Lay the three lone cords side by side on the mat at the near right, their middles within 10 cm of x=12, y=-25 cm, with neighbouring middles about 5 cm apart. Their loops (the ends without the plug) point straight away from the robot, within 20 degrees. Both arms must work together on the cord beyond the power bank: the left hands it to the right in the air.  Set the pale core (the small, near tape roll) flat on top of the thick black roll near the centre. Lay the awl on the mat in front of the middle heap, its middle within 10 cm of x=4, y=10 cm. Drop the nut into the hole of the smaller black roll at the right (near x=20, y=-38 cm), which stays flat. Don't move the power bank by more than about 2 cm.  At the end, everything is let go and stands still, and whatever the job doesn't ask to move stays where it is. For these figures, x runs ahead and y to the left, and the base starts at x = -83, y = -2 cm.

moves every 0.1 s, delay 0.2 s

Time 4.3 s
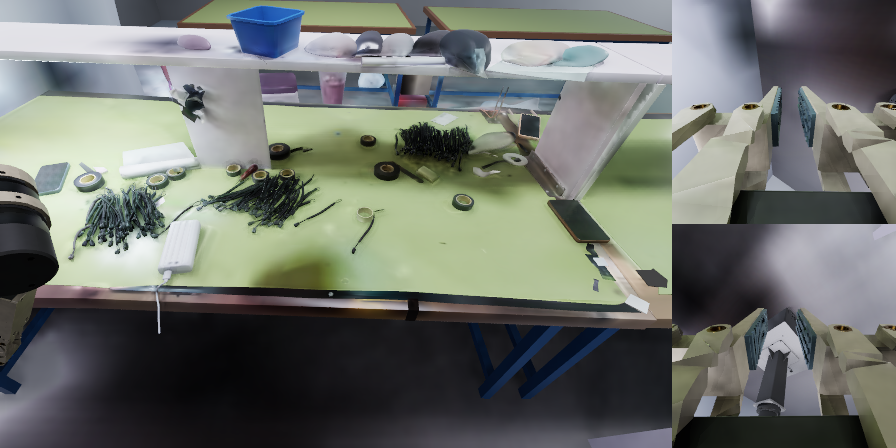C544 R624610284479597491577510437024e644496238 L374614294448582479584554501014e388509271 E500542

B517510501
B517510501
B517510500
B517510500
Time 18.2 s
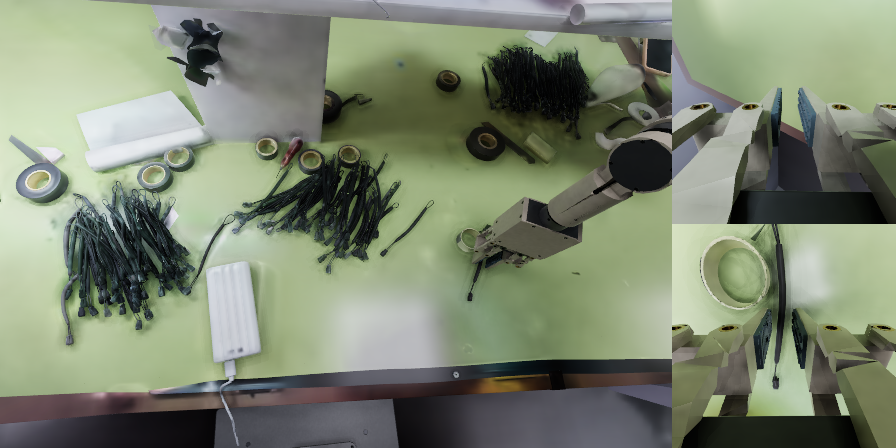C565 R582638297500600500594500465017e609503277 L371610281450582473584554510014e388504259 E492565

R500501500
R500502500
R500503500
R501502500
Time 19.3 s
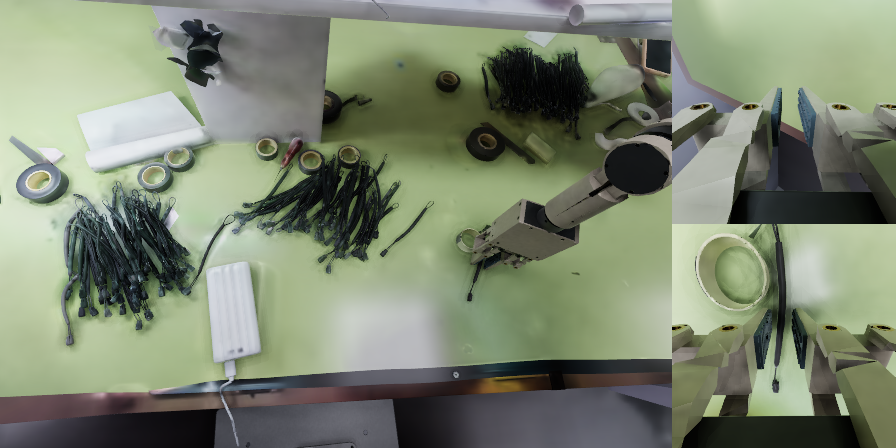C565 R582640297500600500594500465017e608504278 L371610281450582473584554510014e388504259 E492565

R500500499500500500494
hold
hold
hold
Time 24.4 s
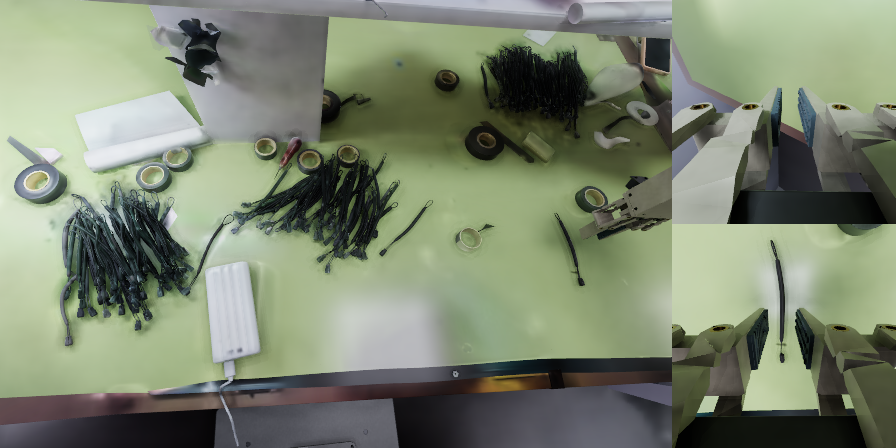C565 R630626307500600500600500499023e653505263 L371610281450582473584554510014e388504259 E492565

R498500500e498499501
R492500500499503500500e491498505
R485501499497506499500e482497511
R478502500496509499500e472496516
R471502501496512498500e464496518
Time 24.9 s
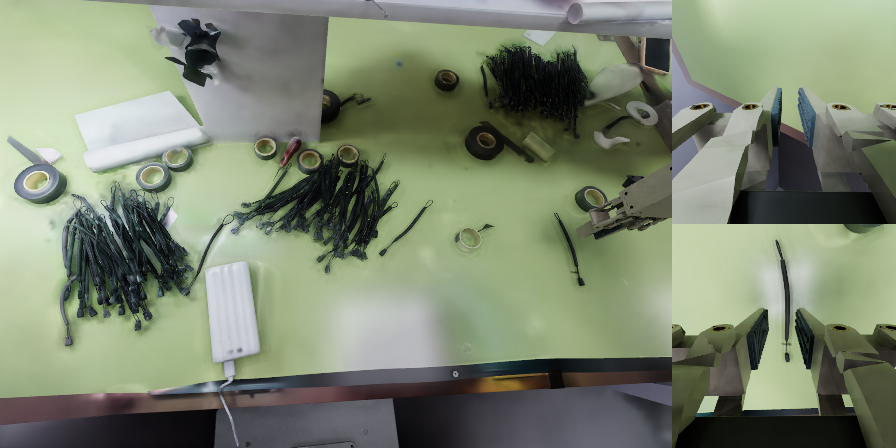C565 R627626307500600498600500495023e648504265 L371610281450582473584554510014e388504259 E492565

R466502502496514497500e456496519
R460502503496515497500e449497518
R457502505497516496500e444498515
R453502507499516496500e440499511
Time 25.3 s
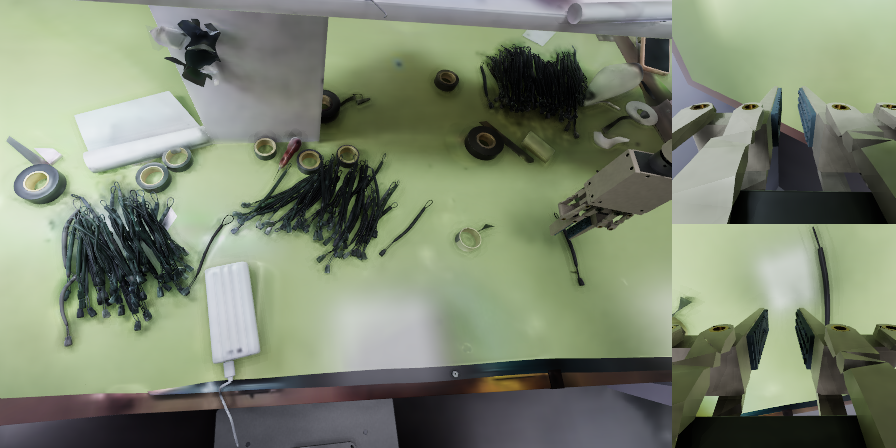C565 R612626308502600491596496474023e631503273 L371610281450582473584554510014e388504259 E492565

R449502509501516496500e438501506
R447502509502516497500e438503501
R444502508503515498500e439504496
R443501508504514499500e442506491
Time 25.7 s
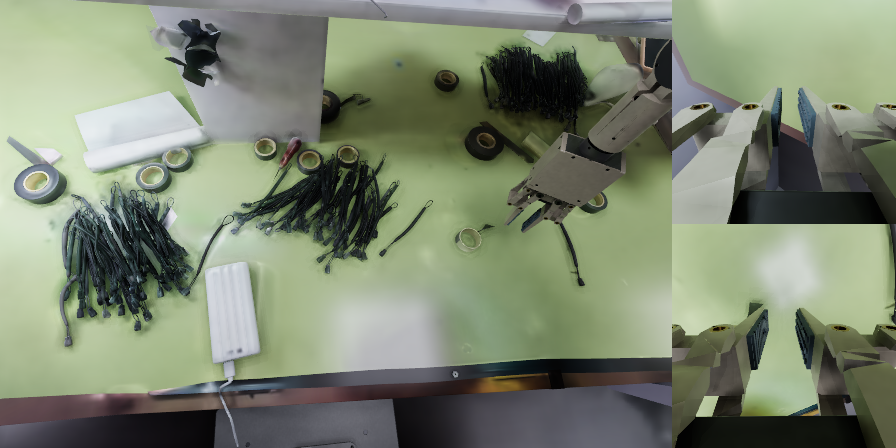C565 R589627312503599490586492450023e606503277 L371610281450582473584554510014e388504259 E492565

R444500506505512500500e448507488
R447500504505510500500e454507486
R452500502504508501500e461507486
R460500500504506502500e469506487
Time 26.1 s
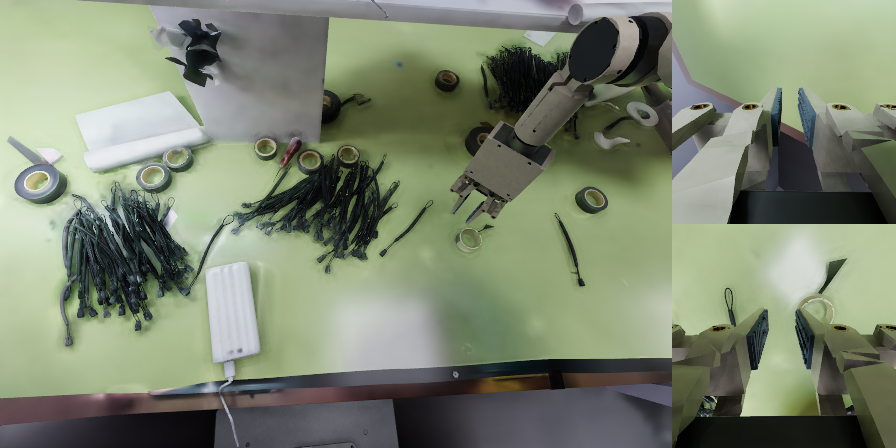C565 R568627316502600495576495435023e586505274 L371610281450582473584554510014e388504259 E492565

R470500499503504502500e478504489
R483500499e487504494
R494500500e495502498
hold
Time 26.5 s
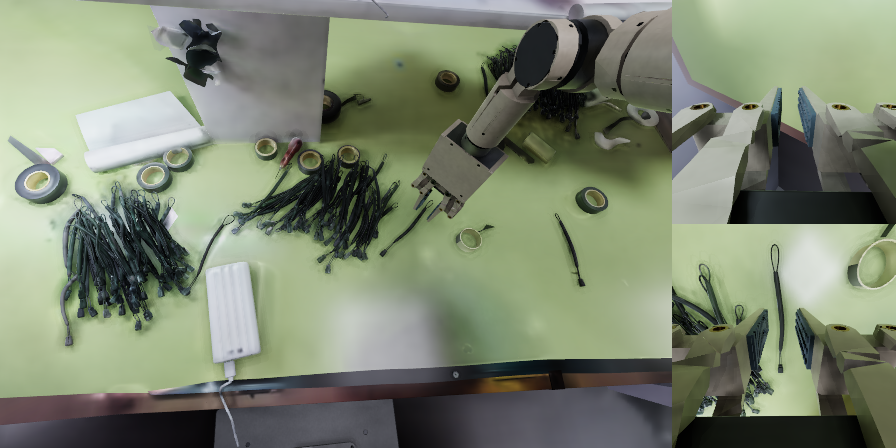C565 R552627316500600500571500429023e574508270 L371610281450582473584554510014e388504259 E492565

hold
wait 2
R500513498500498499500e501506505
R498536494500494499500e504517514
R496539491500493501500e505519515
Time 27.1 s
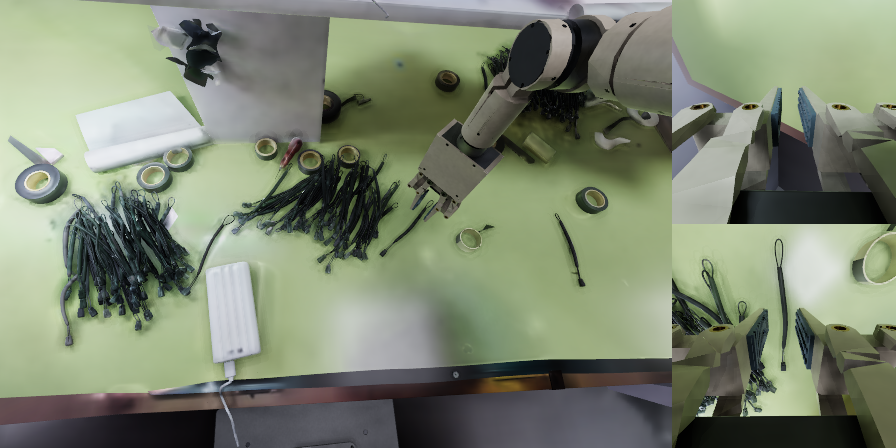C565 R552628316500600500571500430023e573509270 L371610281450582473584554510014e388504259 E492565

R498519494499496501500e503509507
R500504498
hold
hold
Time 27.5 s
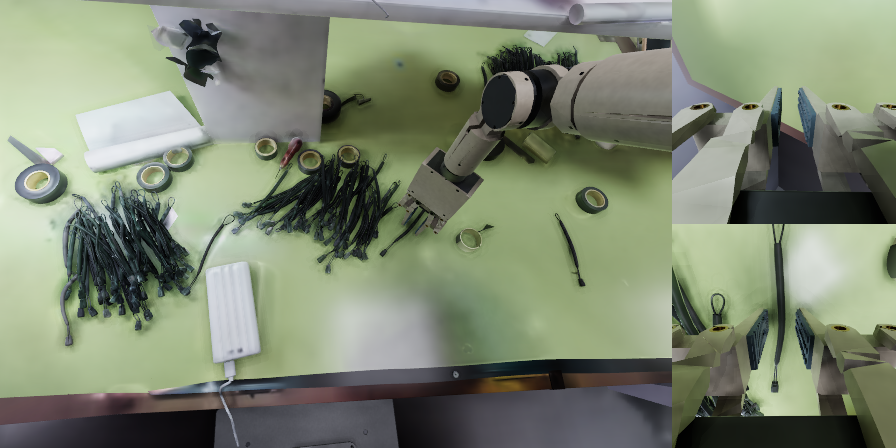C565 R551639314500600500576500435023e574514274 L371610281450582473584554510014e388504259 E492565

hold
R500500500500500500493
R500501500500500500493
R500501501500500500494
R500501501
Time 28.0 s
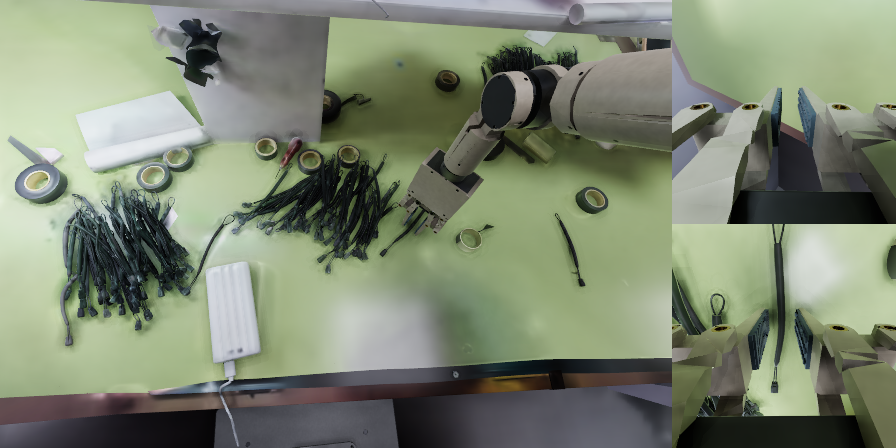C565 R551639314500600500576500435018e574514274 L371610281450582473584554510014e388504259 E492565

R500501500
R500502500
hold
R500500500
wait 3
R500500500500500500489
R500500500500500500489
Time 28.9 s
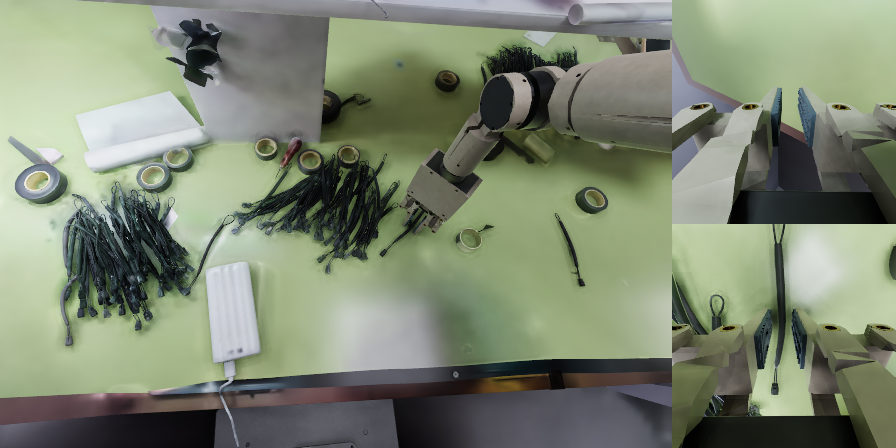C565 R551640314500600500576500435017e574515274 L371610281450582473584554510014e388504259 E492565

R500500500500500500494
hold
hold
hold
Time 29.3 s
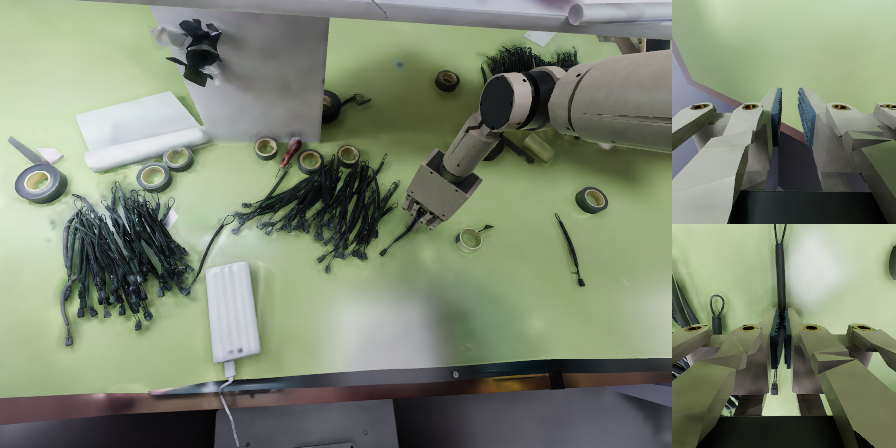C565 R551639314500600500576500435003e574514274 L371610281450582473584554510014e388504259 E492565

R500489500
R500477500
R514467499500492500500
R528462498500484500500
R518477500500490500500
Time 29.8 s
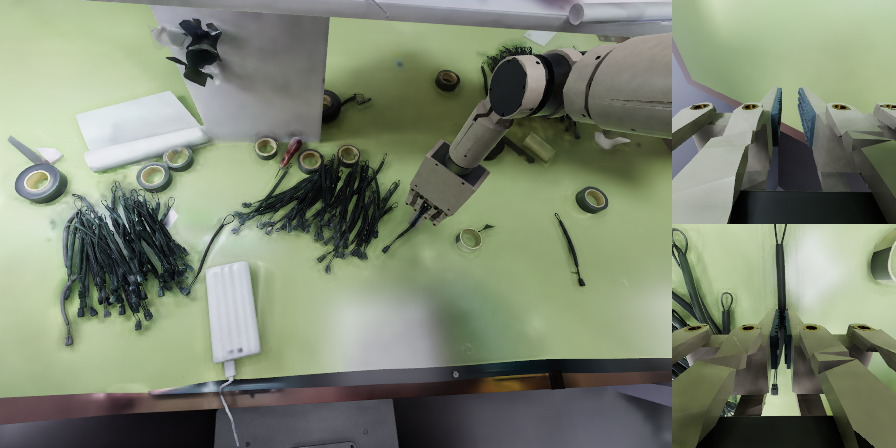C565 R553631313500600499580499440003e576509272 L371610281450582473584554510014e388504259 E492565

R504494501
hold
hold
hold
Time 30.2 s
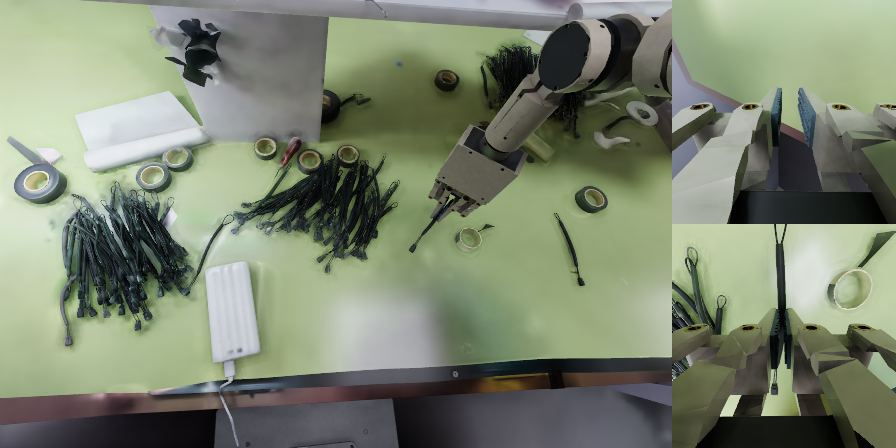C565 R558625313500600499585499447003e581503270 L371610281450582473584554510014e388504259 E492565

R506501501e505499502
R523502504500496499500e517497507
R543503506499491498500e532496511
R559505505499488498500e545496514
R568507502498485499500e556496513
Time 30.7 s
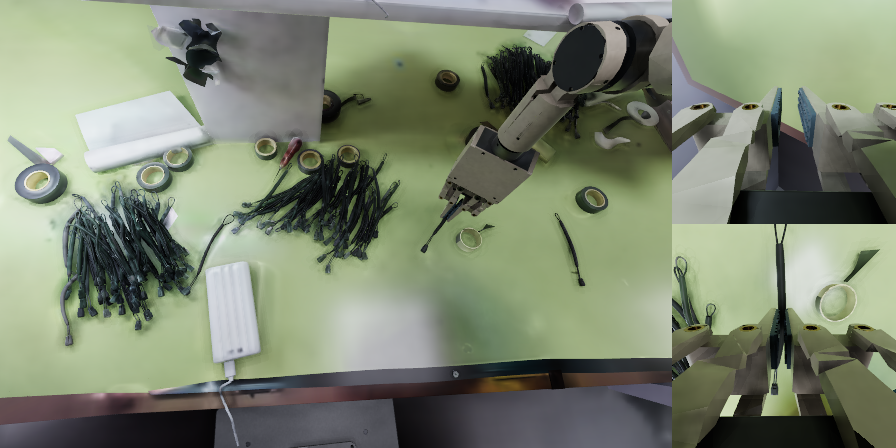C565 R565626314502600499587498451003e586502272 L371610281450582473584554510014e388504259 E492565

R571508498498482500500e563498510
R569509493499481501500e567500504
R562510489499481502500e566503498
R552509488500481503500e560505494
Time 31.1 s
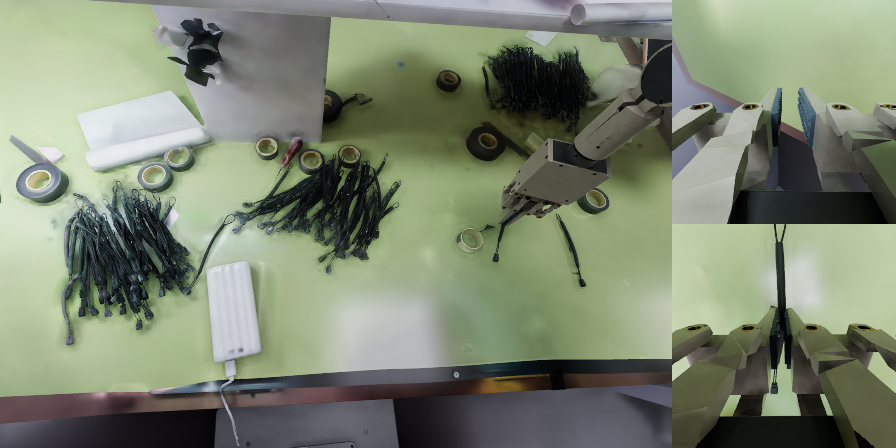C565 R595629313504600498597496476003e610501275 L371610281450582473584554510014e388504259 E492565

R541508489501484503500e552505491
R529506491501488502500e538505491
R516504494501493502500e522503494
R505501498e508501497
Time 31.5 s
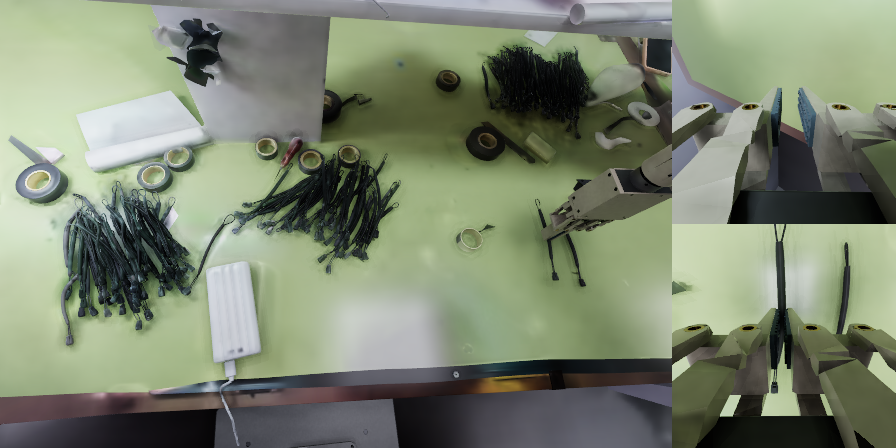C565 R616632308501600499600499503003e633503272 L371610281450582473584554510014e388504259 E492565

hold
hold
hold
hold
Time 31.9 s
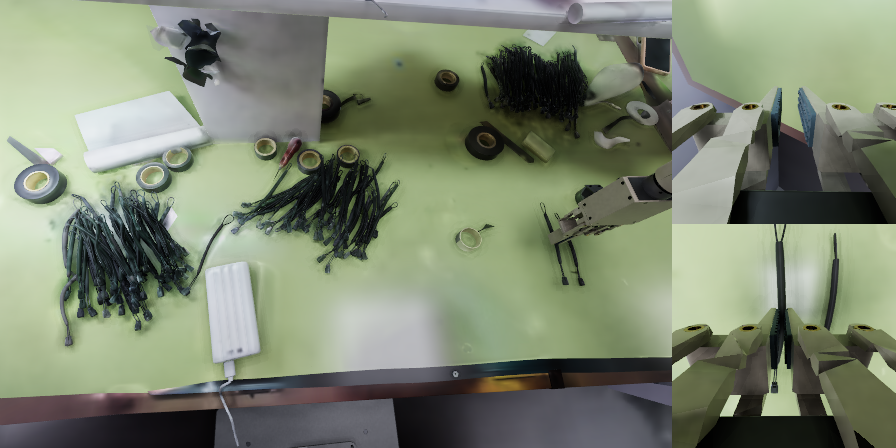C565 R618633307500600500600500507003e638503271 L371610281450582473584554510014e388504259 E492565

R500507500e497504504
R500518500e495511510
R501520499e495512510
R501510499e497507506
R500502500
hold
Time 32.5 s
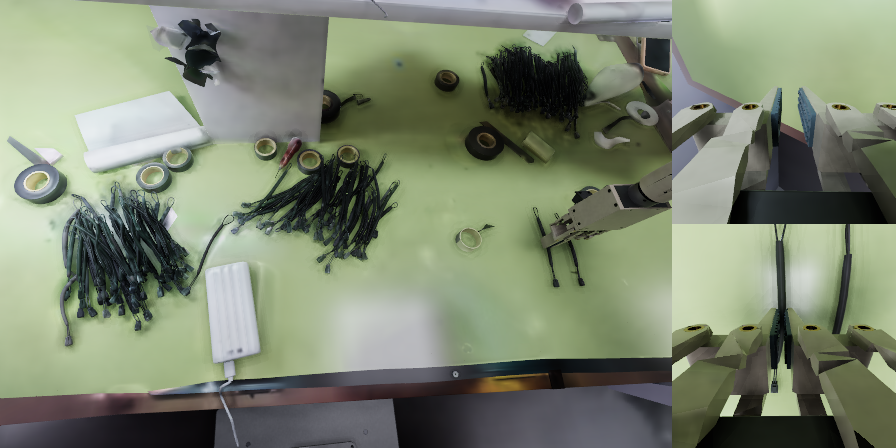C565 R618639307500600500600500507003e637506273 L371610281450582473584554510014e388504259 E492565

hold
hold
R500501500500500500521
R500501500500500500521
R500500500500500500515
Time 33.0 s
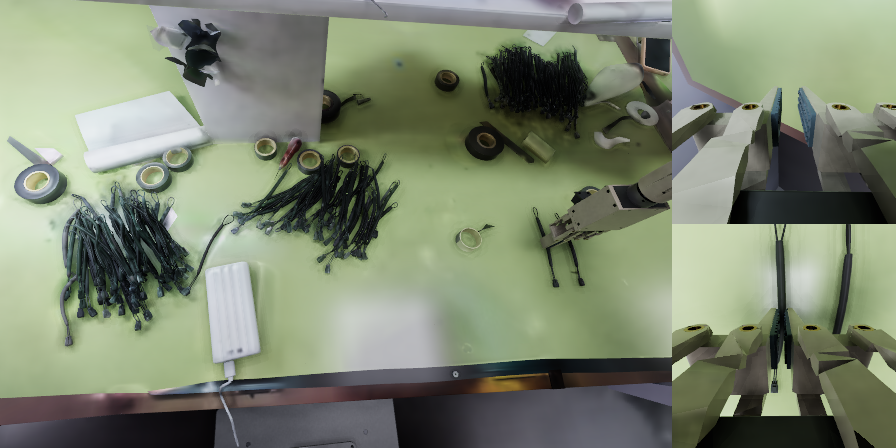C565 R618639307500600500600500507006e636506274 L371610281450582473584554510014e388504259 E492565

hold
hold
hold
hold
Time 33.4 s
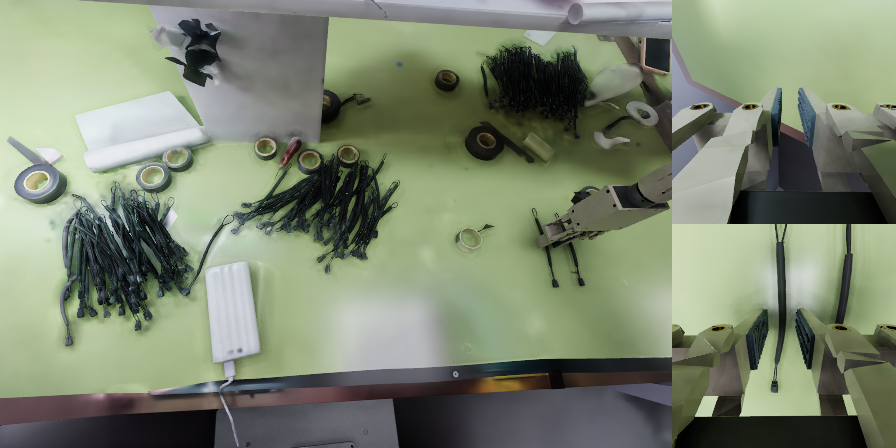C565 R618639307500600500600500507023e636506273 L371610281450582473584554510014e388504259 E492565

R500488500
R500476500
R500469501500500500539
R500466501500500500539
R499481501500500500528
R499495501500500500509
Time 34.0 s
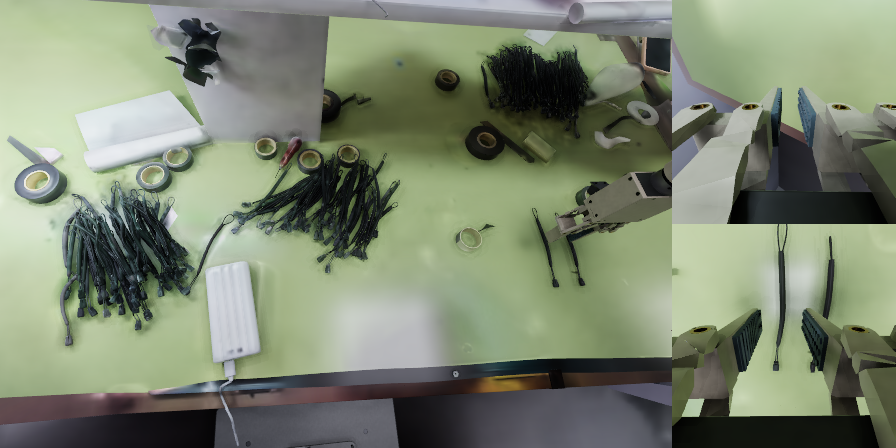C565 R618628307500600500600500507043e637501269 L371610281450582473584554510014e388504259 E492565

hold
hold
hold
R494500501501500500500e496499501
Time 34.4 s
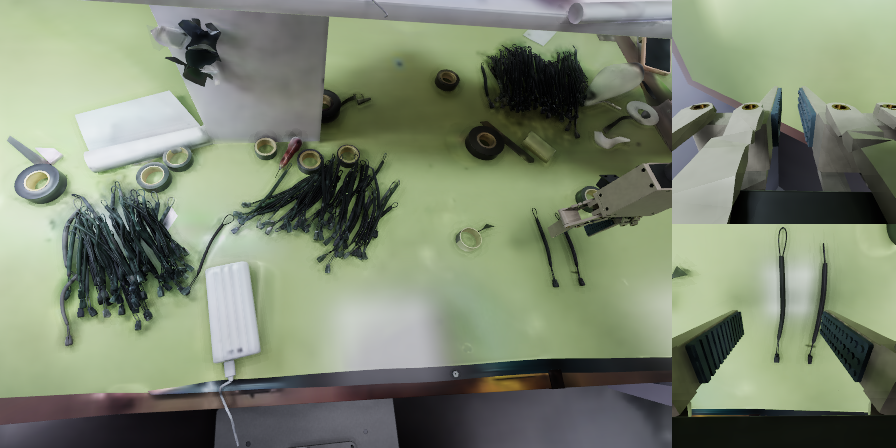C565 R618625307500600499600500507062e636498267 L371610281450582473584554510014e388504259 E492565

R478500503503501501500e485496502
R459499503504502502500e472492504
R445500501506503503500e460490504
R437501497507504503500e450488501
R437502492507506502500e441489497
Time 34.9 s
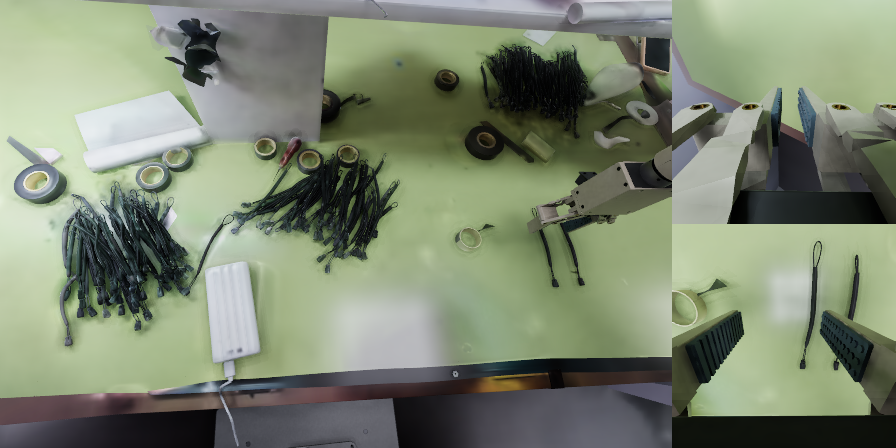C565 R605625309497600505600502505062e627496269 L371610281450582473584554510014e388504259 E492565

R443505488509509501500e436490491
R455507486510510499500e433493485
R470507486511511497500e434497479
R484506488512512496500e437500475
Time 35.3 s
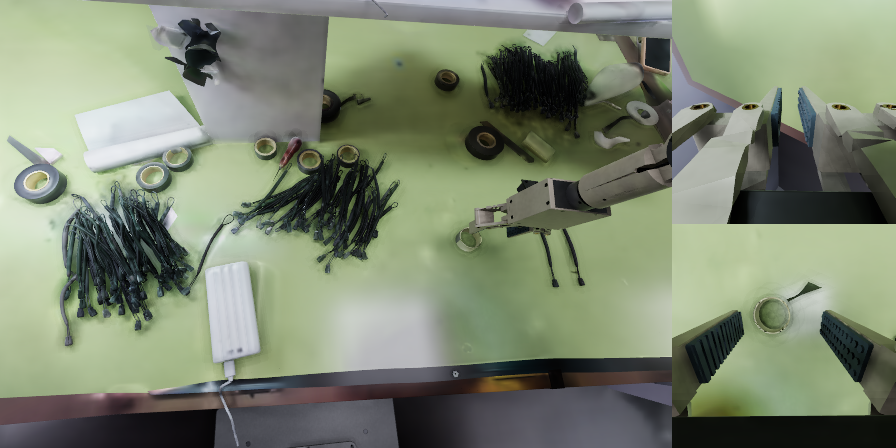C565 R579627306496598519600505493062e602492267 L371610281450582473584554510014e388504259 E492565

R496503491513511495500e444504473
R506499495514510494500e451506472
R511497499513508495500e460507474
R511496501510506496500e472507481
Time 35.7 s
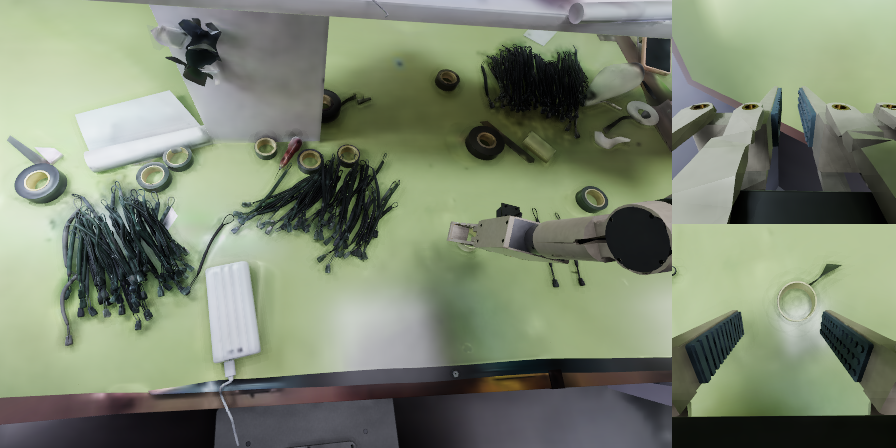C565 R573628302507593537597502476062e577492258 L371610281450582473584554510014e388504259 E492565

R507496501506503497500e485504488
R503499499e495501496
hold
hold
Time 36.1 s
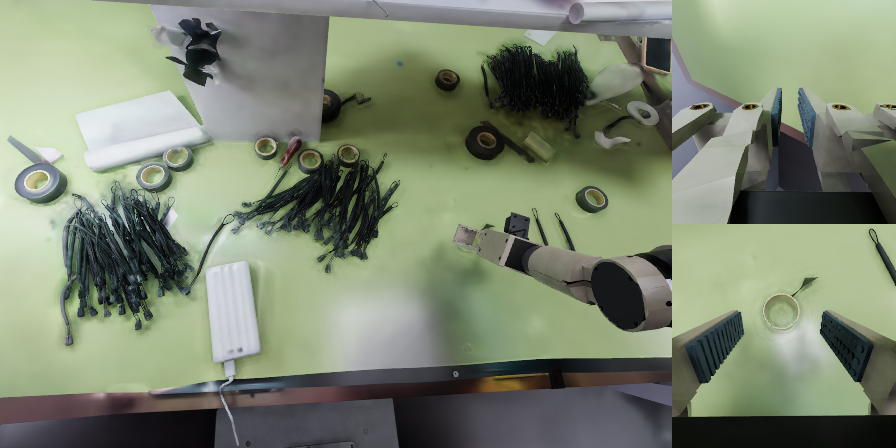C565 R576627302516587547595500469062e566494251 L371610281450582473584554510014e388504259 E492565

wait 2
R499507504e503505511
R498522512500499501500e508519531
R502534514e511530542
R507530509499501499500e508527533
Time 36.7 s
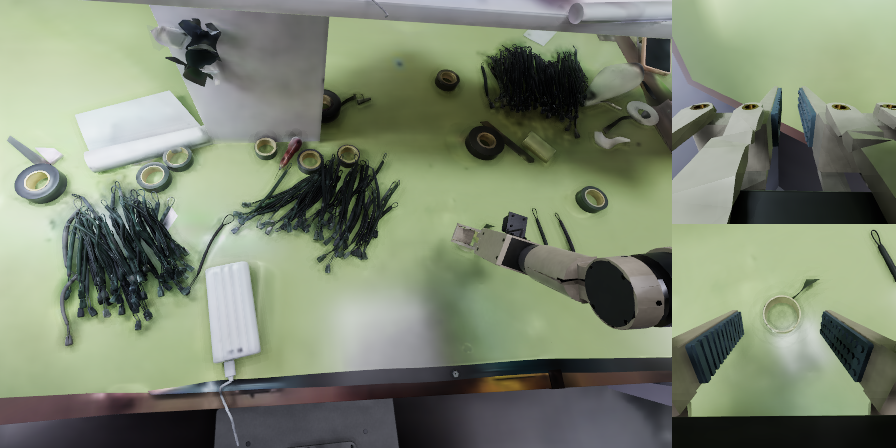C565 R576629304515586548595500470062e567496254 L371610281450582473584554510014e388504259 E492565

R505514502e503513514
R500503500
hold
hold
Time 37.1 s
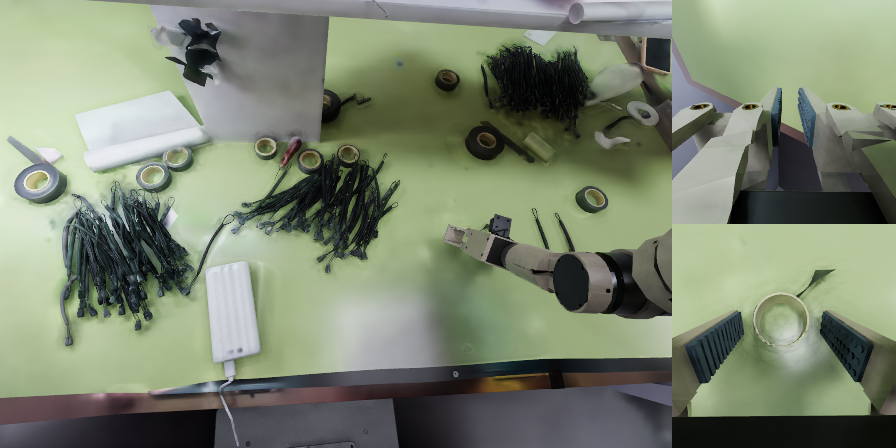C565 R578638308516587547595499469062e570505265 L371610281450582473584554510014e388504259 E492565

hold
R500500500500500500474
R500500500500500500474
R500500500500500500481
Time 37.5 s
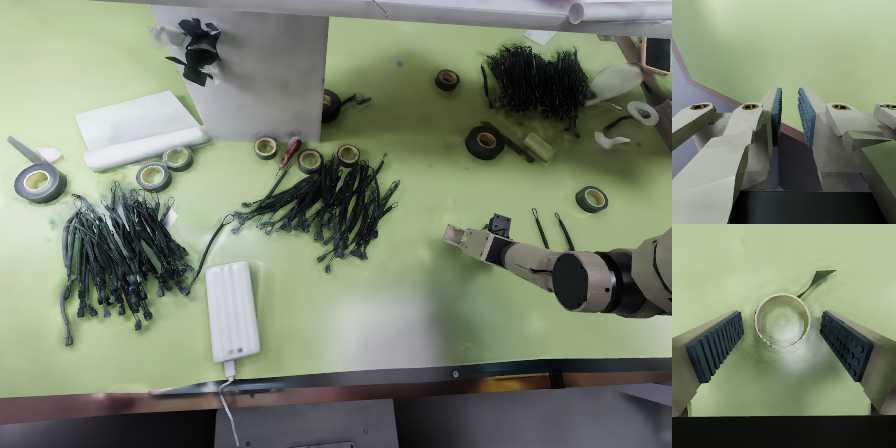C565 R578638308516587547595499469055e570505265 L371610281450582473584554510014e388504259 E492565

R500500500500500500495
R500500500500500500495
R500500500500500500495
R500489500500500500505
R501478500
R504470513501492501500
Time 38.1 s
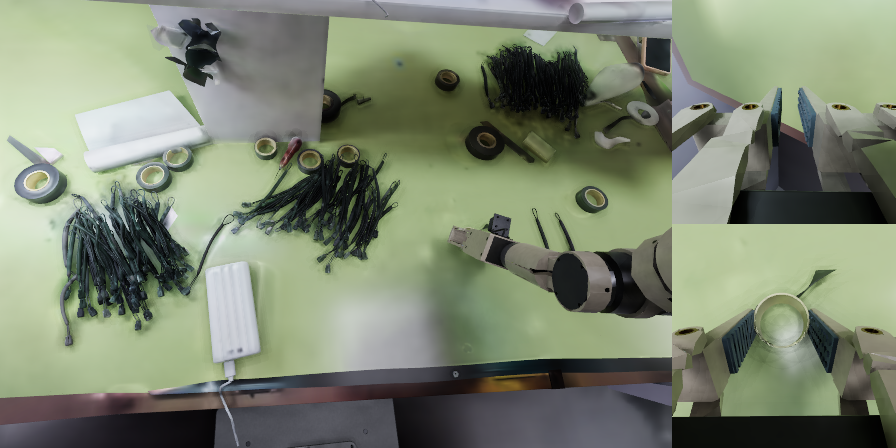C565 R578637307516587547595499469041e571503265 L371610281450582473584554510014e388504259 E492565

R508466525501484501500
R507480516501491501500
R503494505
hold
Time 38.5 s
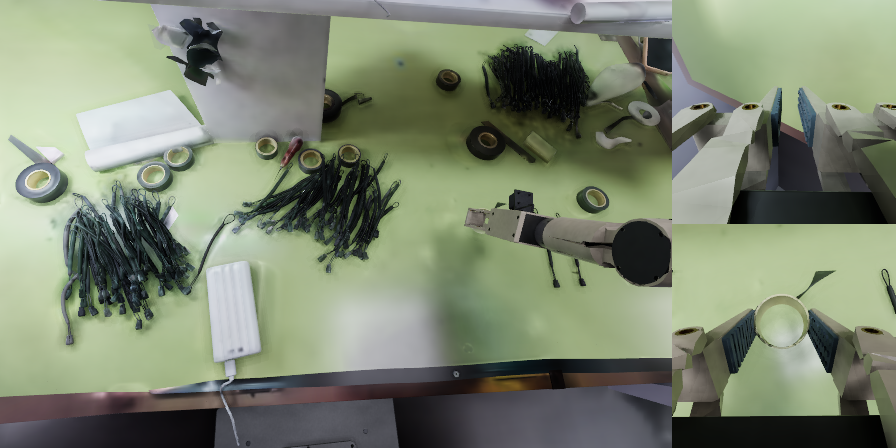C565 R580626313509587549598500483041e582494263 L371610281450582473584554509014e388504259 E492565

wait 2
R499501503e500501501
R498502514499498500500e506503506
R498503527498496500500e514506513
R500503538499496501500e520509518
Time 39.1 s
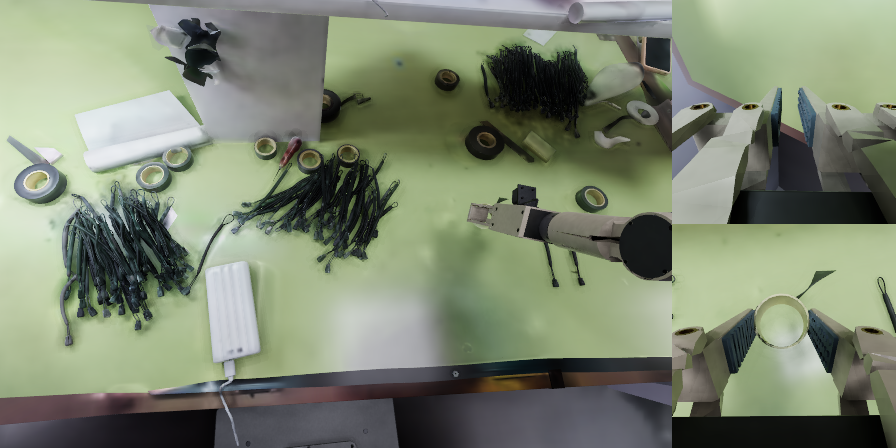C565 R580626315508587550599500484041e585494264 L371610281450582473584554510014e388504259 E492565

R503503547499496502500e525513521
R509503553499495501500e529516522
R517502557500494501500e531519522
R524502556500495501500e532520520
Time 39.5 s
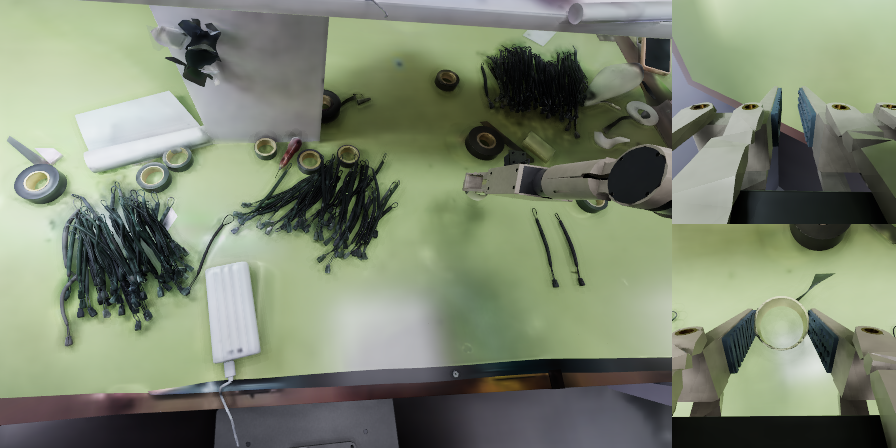C565 R582627336503588548600501492041e595499272 L371610281450582473584554510014e388504259 E492565

R531501553501495499500e529520517
R533500545501495499500e527519514
R533500537501496499500e525517510
R527500527501497499500e518513507
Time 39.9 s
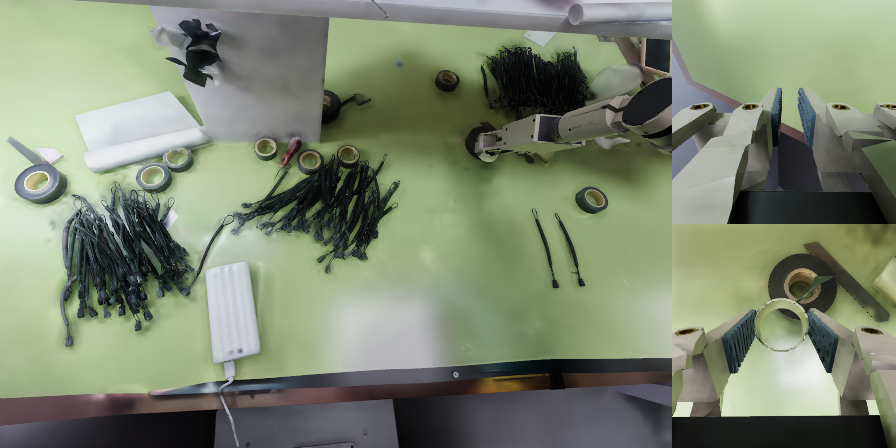C565 R593627356499587549600501500041e607506279 L371610281450582473584554510014e388504259 E492565

R516500515e510507504
R506500505e503503501
hold
hold
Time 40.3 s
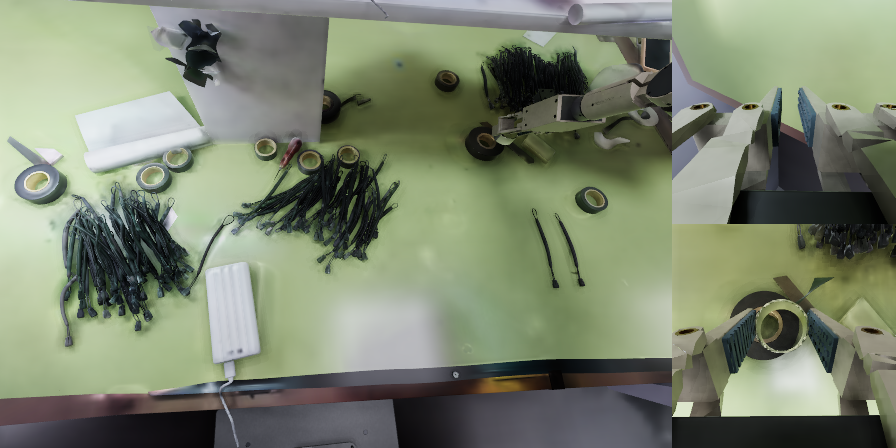C565 R602627365498587550600500504041e614511281 L371610281450582473584554510014e388504259 E492565

hold
hold
R495507501e497505503
R483519502e489515507
R479522501e487517508
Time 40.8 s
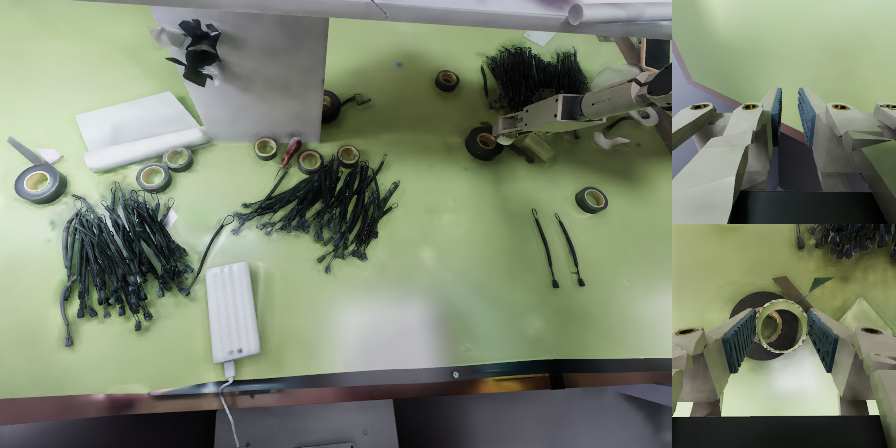C565 R602628366498587550600500504041e613512282 L371610281450582473584554510014e388504259 E492565

R489512499e493509504
R497503499
hold
hold
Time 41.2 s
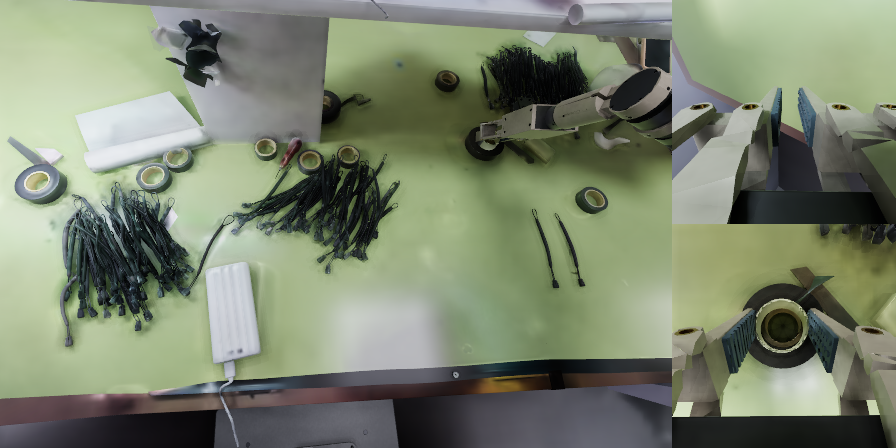C565 R597633366498587550600500504041e610516284 L371610281450582473584554510014e388504259 E492565

hold
R500501500500500500515
R500500500500500500515
R500500500500500500512
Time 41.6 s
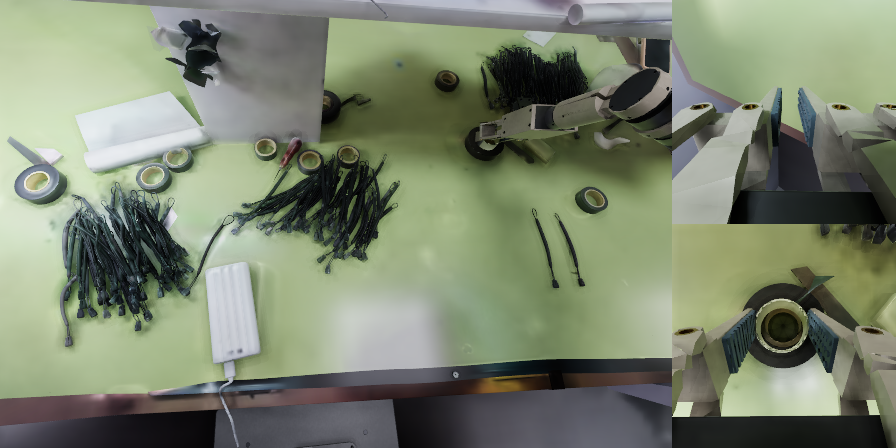C565 R596633366498587550600500504043e610516284 L371610281450582473584554510014e388504259 E492565

hold
hold
hold
hold
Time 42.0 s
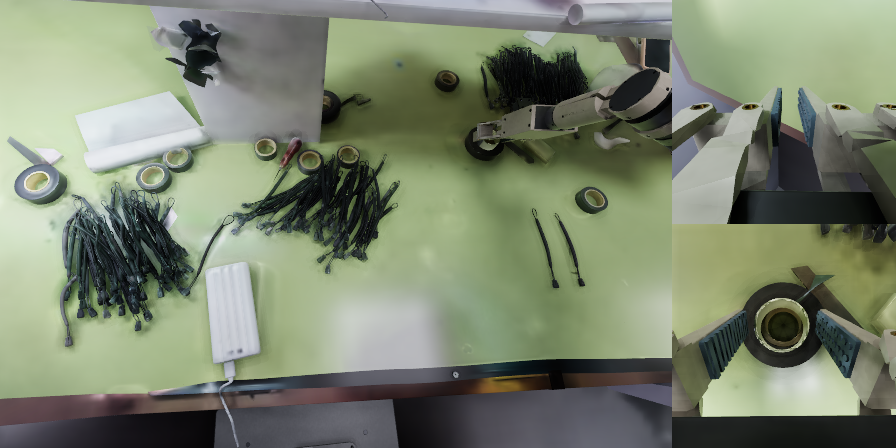C565 R596633366498587550600500504055e610515283 L371610281450582473584554510014e388504259 E492565

R501487492
R501473484
R501471485501500500466
R501474487501500500466
R501485493500500500475
R501496499500501500494
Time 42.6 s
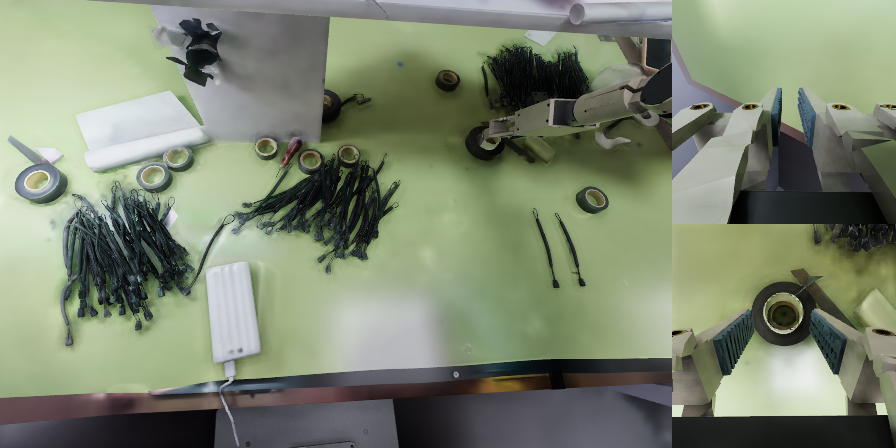C565 R597624360498587550600500504038e611507279 L371610281450582473584554510014e388504259 E492565

hold
hold
hold
hold
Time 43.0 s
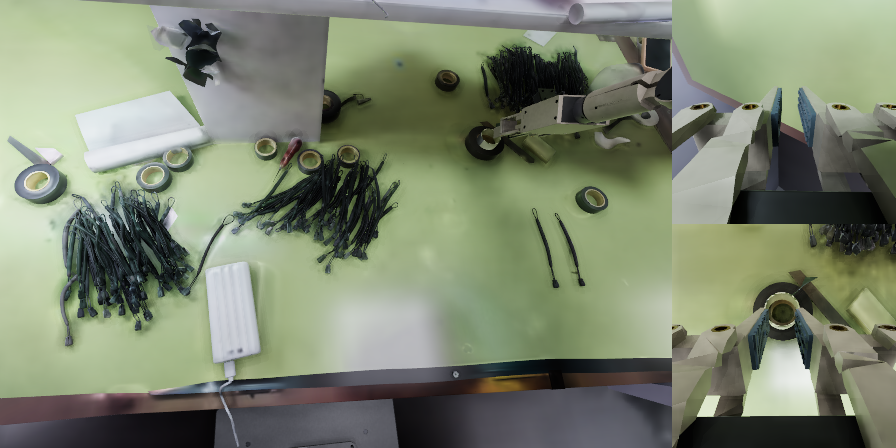C565 R597621359498587550600500504022e610504277 L371610281450582473584554510014e388504259 E492565

R488502490498498501500e498498499
R458507462492493503500e489492495
R428512424485488504500e476485489
R416514387479484502500e467481483
R425513359476481498500e461479477
R452509345476480493500e460479473
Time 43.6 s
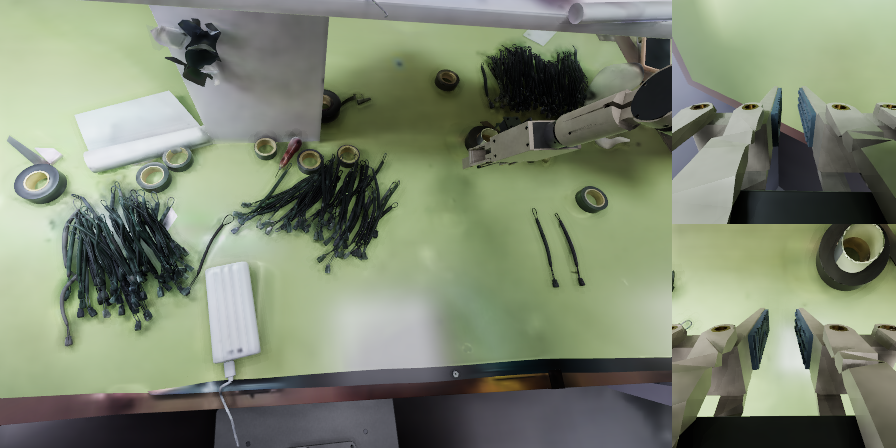C565 R574626335489594534599506516022e603499274 L371610281450582473584554510014e388504259 E492565

R484504348478480488500e462482470
R510499369482482485500e466486471
R523497403487486486500e474491477
R520497445493492491500e485495486
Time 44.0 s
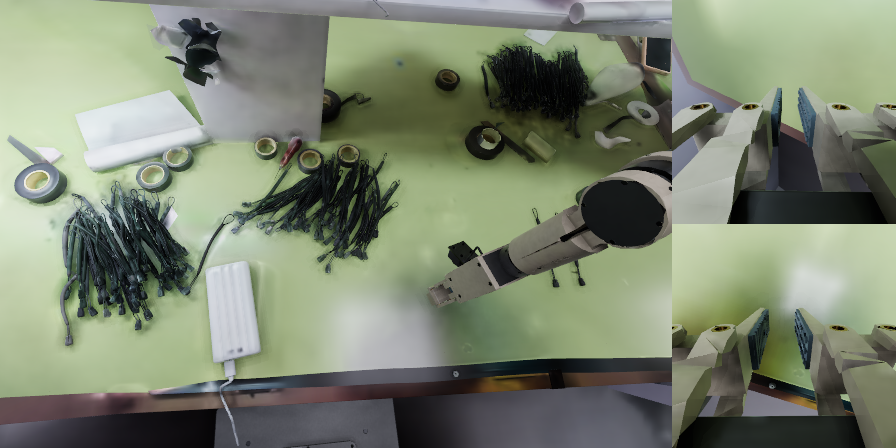C565 R557629264500600492590504544022e586491263 L371610281450582473584554510014e388504259 E492565

R508498481498497497500e494498494
R501500497
hold
hold
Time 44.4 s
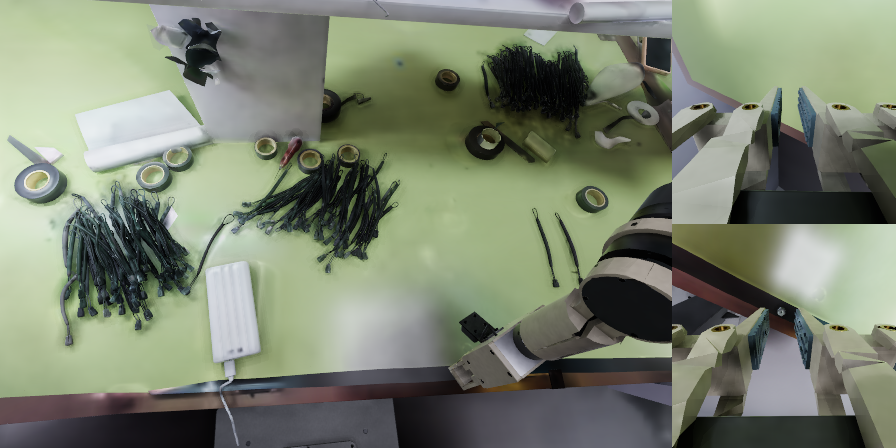C565 R562628250508599487587500550022e580489258 L371610281450582473584554510014e388504259 E492565

hold
R503511498e495509507
R507531491e488526520
R506534486e486530522
R502516490e493516511
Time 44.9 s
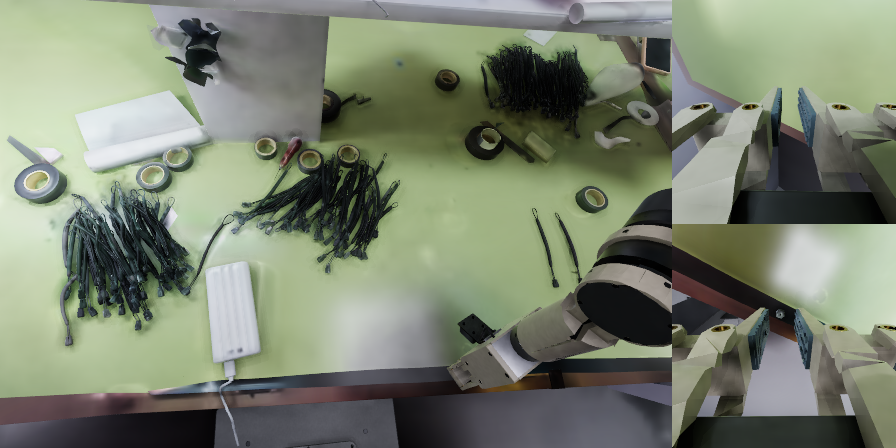C565 R562632250507599487586500550022e579492260 L371610281450582473584554510014e388504259 E492565

R500503497
hold
hold
hold
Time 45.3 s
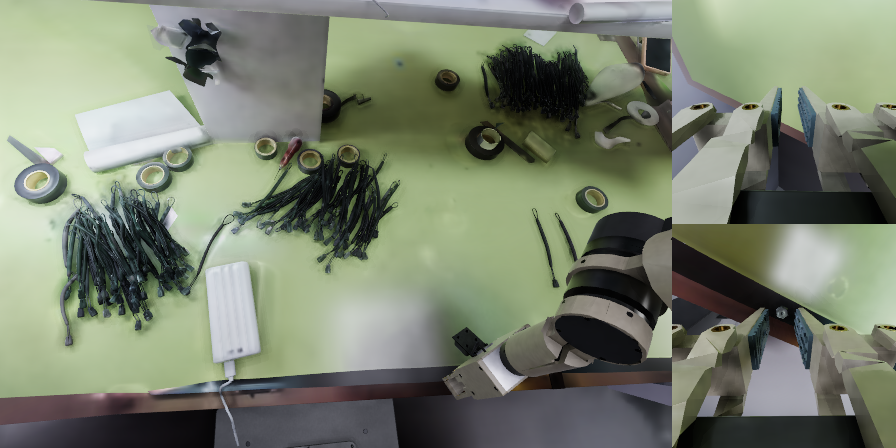C565 R563638247508599487586500551022e577498265 L371610281450582473584554510014e388504259 E492565

hold
R500501500
R500502500
R500501501
R500501501
hold
R500502500
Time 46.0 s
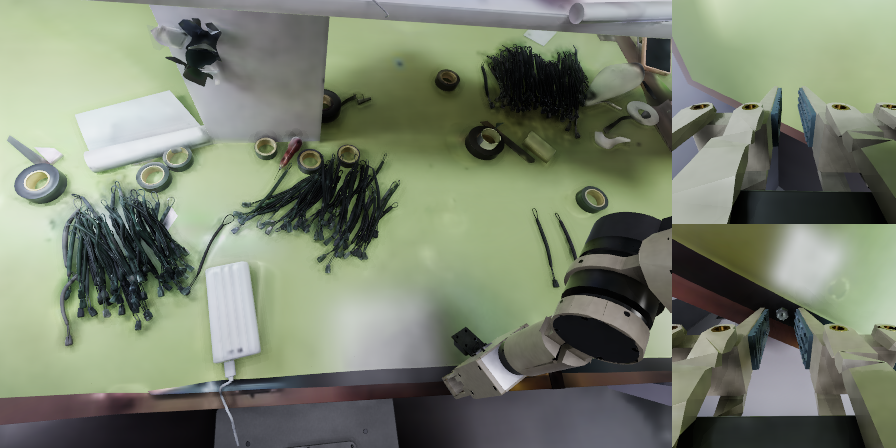C565 R563639247508599487586500550022e576498265 L371610281450582473584554510014e388504259 E492565

hold
R500500500
R500500500
hold
